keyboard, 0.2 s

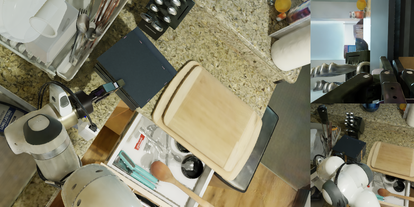R 208 841 221, 84 5 54, -3 100 -4, 7. Camera 1000, 36 92 18, 93 -36 0

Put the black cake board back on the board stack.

> f1 w1 x7
